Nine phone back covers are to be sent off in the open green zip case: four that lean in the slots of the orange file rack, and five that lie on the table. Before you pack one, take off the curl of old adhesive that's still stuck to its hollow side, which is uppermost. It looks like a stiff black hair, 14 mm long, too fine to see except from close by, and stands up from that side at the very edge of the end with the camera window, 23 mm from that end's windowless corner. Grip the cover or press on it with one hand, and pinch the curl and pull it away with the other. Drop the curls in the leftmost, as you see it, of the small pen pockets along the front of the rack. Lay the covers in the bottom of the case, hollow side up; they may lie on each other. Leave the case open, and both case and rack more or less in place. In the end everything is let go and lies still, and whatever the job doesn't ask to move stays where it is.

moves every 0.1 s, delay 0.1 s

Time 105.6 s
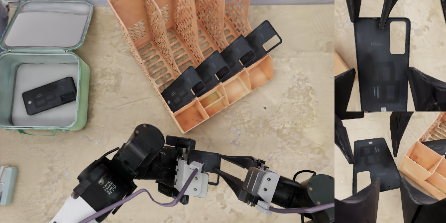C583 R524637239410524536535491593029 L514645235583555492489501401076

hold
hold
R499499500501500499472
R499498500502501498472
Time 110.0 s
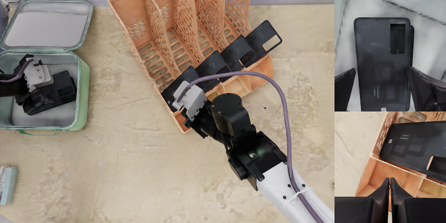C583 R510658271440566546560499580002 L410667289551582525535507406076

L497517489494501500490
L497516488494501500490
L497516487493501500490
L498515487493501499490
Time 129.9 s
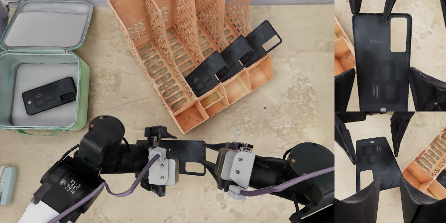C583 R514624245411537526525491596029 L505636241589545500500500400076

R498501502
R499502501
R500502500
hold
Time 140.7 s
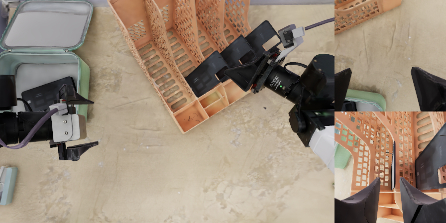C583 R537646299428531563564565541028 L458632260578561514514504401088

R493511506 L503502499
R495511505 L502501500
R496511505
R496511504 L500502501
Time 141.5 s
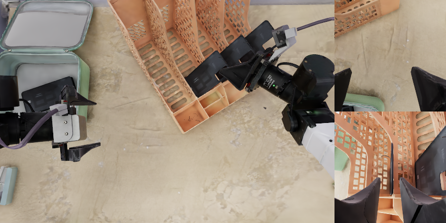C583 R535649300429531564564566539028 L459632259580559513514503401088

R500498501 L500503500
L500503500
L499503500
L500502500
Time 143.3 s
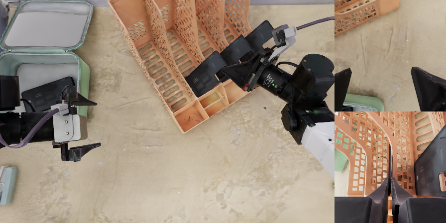C583 R535649301430531564565566539003 L459632259580559512513502401088

R503488498497499500498
R506476500496499500498
R505462499497499500498
R505449498
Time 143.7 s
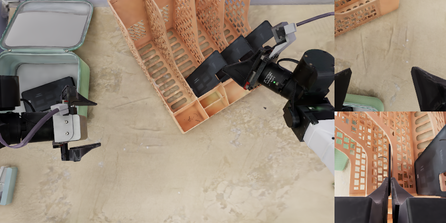C583 R535648301430535562565567536003 L459632259580559512513502401088

R505451497
R505447498503500501498
R505448500504501501498
R505455501503501501498
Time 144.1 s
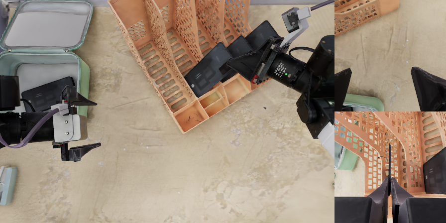C583 R535635301429535561564567536003 L459632259580559512513502401088

R504453499506505503498
R503451497508509505498
R500463483506513507498
R496478471504516508498
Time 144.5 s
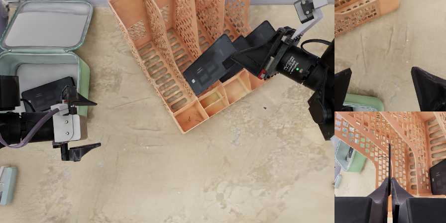C583 R535624300429532563564568537003 L459632259580559512513502401088

R494493467502517508498
R491499468501517508498 L502499501
R492498471502518508498 L504498500500499499500
R495497472503519509498 L506497500
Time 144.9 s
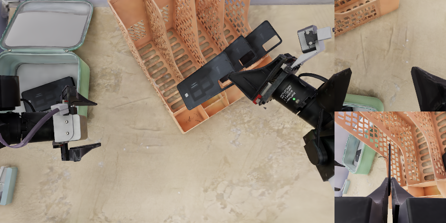C583 R532624287435531569563572528003 L459632259580559512513502401088

R496496471503520509498 L515494496502500496500
R496495471504521510498 L524488493503501494500
R498496473503521509498 L529484490504502493500
R499497472503522510498 L535474487507503491500
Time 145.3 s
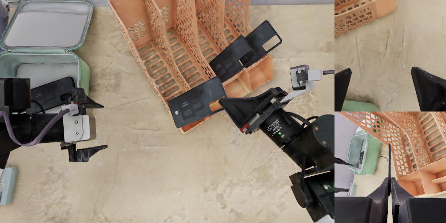C583 R527626274442529576562576518003 L464635258580559510513499401088

R500498473503523510498 L539469485508503489500
R502500473502523510498 L541469483507504488500
R502500472502523510498 L541470483506504488500
R503500472502523510498 L540472483506504488500
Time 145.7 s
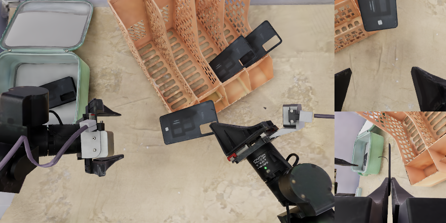C583 R523628261450528582559580510003 L475631252584554509509502400088

R503502473502523510498 L537474483505504488500
R502504472501521509498 L537473484506504489500
R503506475500521509498 L536472486507504489500
R506507482500519507498 L529475490507503490500
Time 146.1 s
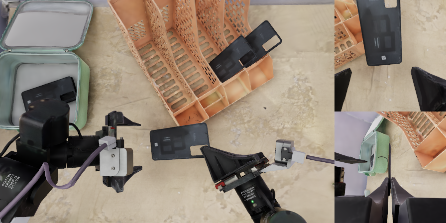C583 R518627248456523587554584505003 L486628246588548505504503400088

R508508486500516506498 L526482494506502492500
R510509491499514504498 L523488499506500493500
R510509494499512503498 L520491501506500495500
R509507496500510503498 L517494502506499496500
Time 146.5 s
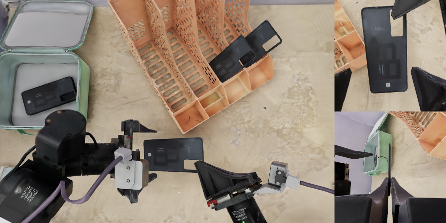C583 R515628241460522589551586501003 L494627242590543502501503400088

R509508500500509502498 L513494504506499497500
R510508502500508501498 L510496506505498498500
R509507502500507501498 L509497506504498498500
R508507501500506501498 L508498506504498499500
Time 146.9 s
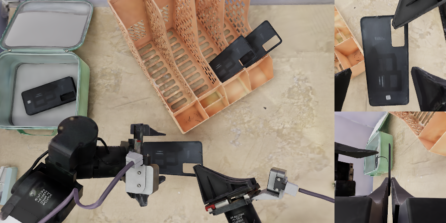C583 R515628239462522590550587500003 L499627241591541502500505400088

R508507502500505501498 L507501505503499499500
R509507502500505501498 L507502504
R509507503500506501498 L506502504
R509507503500505501498 L504500504
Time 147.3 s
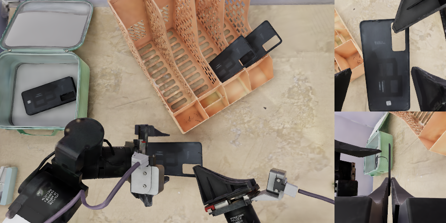C583 R515628239462522590550587500003 L501629240591541502500505400088

R509507503500506501498 L503498505503499499500
R508506503501505501498 L502496506503499499500
R505501502501504502498 L501496506503499499500
R502497502502502502498 L501496506503499499500
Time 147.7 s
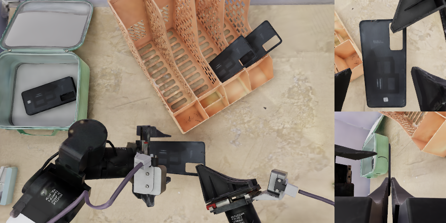C583 R517631239466523591551586497003 L501630240591541501500504400088

R499494501502501502498 L501495506503499499500
R498495500 L501495506503499499500
R498497500 L501496505503499499500
L501496504
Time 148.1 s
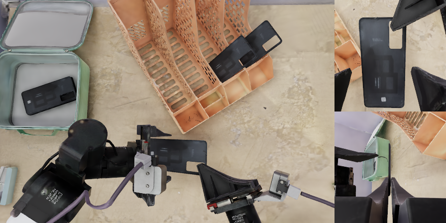C583 R517630239467521592549587498003 L501629241591541502500505400088

L501497502
L500498501
hold
hold
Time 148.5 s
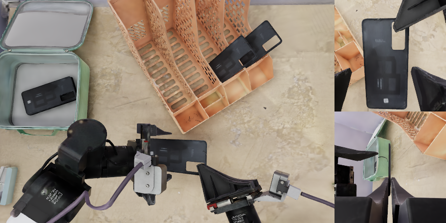C583 R517629239467521592549587498003 L502629242591540503501507400088

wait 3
L502504499498500502500
L504508499497500503500
L503508499497500504500
L505509499496501504500
L504508500496501503500
L504505500497501502500
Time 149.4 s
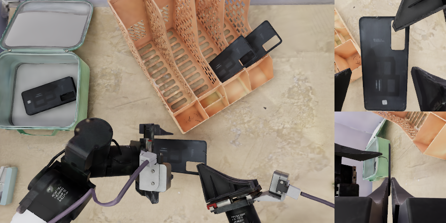C583 R517630239467521592549587498003 L503631242590543502500505400088

L503506499497501502500
L504506498497501502500
L504506499497502502500
L504507499497502502500
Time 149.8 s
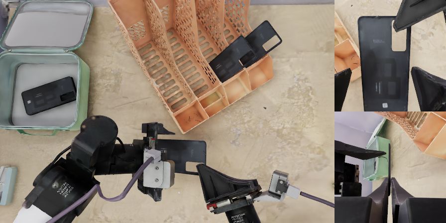C583 R517630239467521592549587498003 L504633242590544501499503400088

L503505499498501502500
L502502498
L501500498
hold
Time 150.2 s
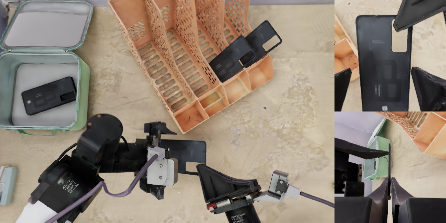C583 R517630239467521592549587498003 L505634242590545500499502400088

hold
hold
hold
hold
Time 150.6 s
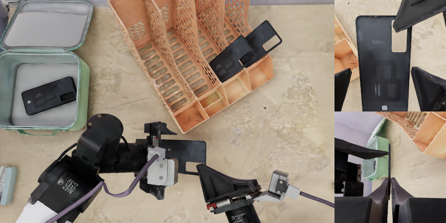C583 R517630239467521592549587498003 L505634241589545499499501400088

hold
hold
L501501500500501500472
L501500501500500500472
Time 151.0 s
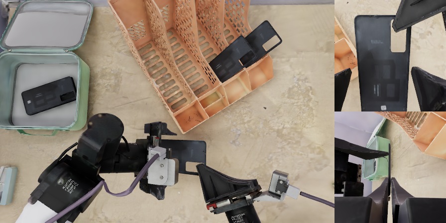C583 R517630239467521592549587498003 L505634241589545499499500400081

L500500501500500500480
L500500501501500499485
L500500501501500499485
L500500501501500499485
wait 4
R500500500500500501527
R500500500500500501527
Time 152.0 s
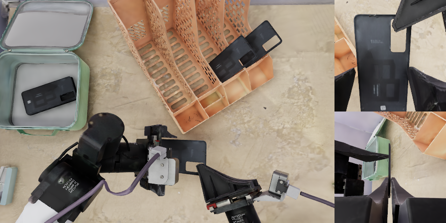C583 R517630239467521592549587498006 L505634241589545499498500400076

R500500500500500501522
L499502497
L499503496
L499502496
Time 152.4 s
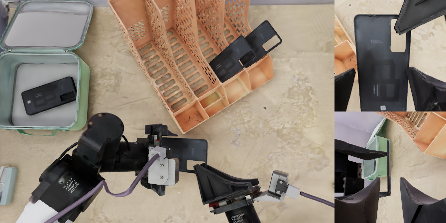C583 R517630239467521592549587498029 L505634242590544500498502400076

L499501497
R506497499501501502500 L498501498
R511494498502501504500 L499500498
R519489495505501506500 L499500498
R526488493507500506500 L499500497
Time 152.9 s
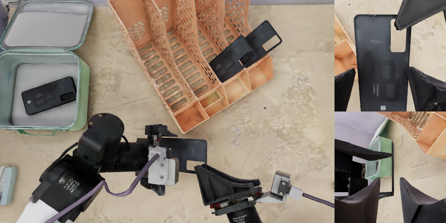C583 R518627239466518592547589500029 L505634242590544499498502400076

R518496490512488495500 L499500498
R504498489518477484500
R494504493524467470500
R488509494527461461500
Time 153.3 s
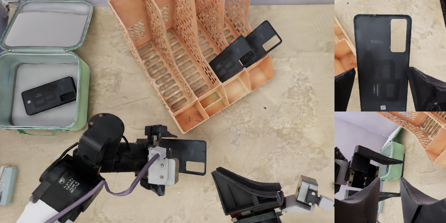C583 R524620238459505591545588515029 L505635241589545499498501400076

R488511494529458457500
R486509492530455456500
R484502491531452456500
R486498492532451457500
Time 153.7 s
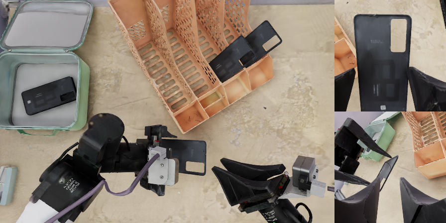C583 R525623241435508576564559549029 L505635241589545499498501400076

R489499491531453458500
R492503491528455460500
R494504492524460464500
R496501494522465469500
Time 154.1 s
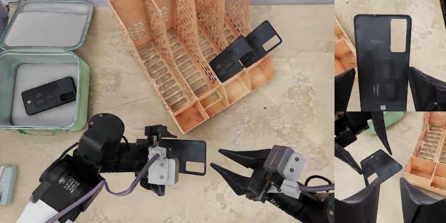C583 R521619244415520549552516584029 L505635241589545499498501400076

R494504498517474477500
R491506502513482484500
R487516501506489490500
R482522500502493494500
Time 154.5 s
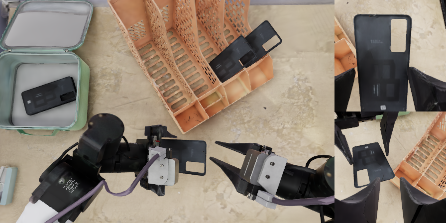C583 R519617247411531534533489594029 L505635241589545499498501400076

R483523498499495496500
R486522499499497497500
R494517500
R498514499
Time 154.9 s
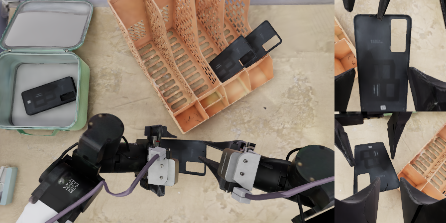C583 R513622246411534529526488596029 L505635241589545499498501400076

R500512498
R501513498
R501513497
R501514497
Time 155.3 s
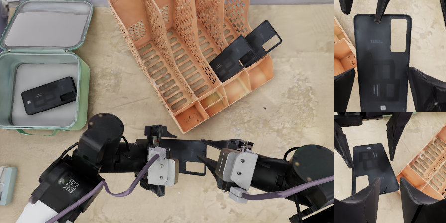C583 R513622247411534529526487596029 L505635241589545499498501400076

R501512497
R500507498
R500503500
hold
